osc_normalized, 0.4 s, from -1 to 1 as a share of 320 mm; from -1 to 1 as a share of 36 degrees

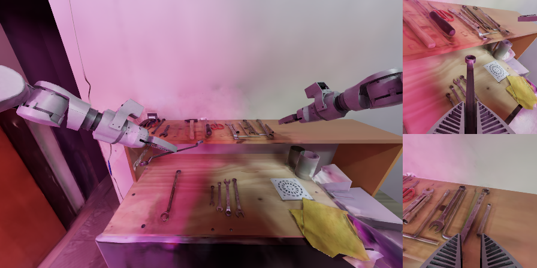R 701 -358 375, 81 22 -55, 26 -96 -1, 27. L 513 133 341, 42 -68 -60, -62 -70 36, 14. Base. Camera 48 18 611, 91 1 -41, 1 -100 -1

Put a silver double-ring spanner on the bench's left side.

[0.000, 0.000, 0.000, 0.000, 0.000, 0.000, 0.54, 0.123, 0.109, -0.303, 0.343, -0.120, 0.164, 1.00, 0.000, 0.000, 0.000]
